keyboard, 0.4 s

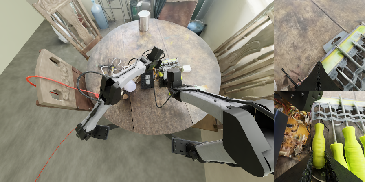R 149 553 295, -14 70 70, 98 -1 20, 21. L 116 545 441, 36 69 63, 87 -1 -50, 0. Camera 589, -8 94 33, 100 8 0

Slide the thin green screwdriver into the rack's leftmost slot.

R> r1 j1 z15
